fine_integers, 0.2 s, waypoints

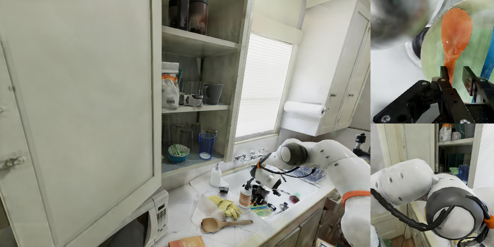R 427 -498 94, 28 12 -95, -80 58 -17, 26. Camera 225 563 943, 64 -72 -26, -74 -67 5
42674,-49834,9388,-13180,25069,-391,2612

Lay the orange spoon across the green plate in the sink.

41713,-49148,11998,-13277,25144,-169,2578
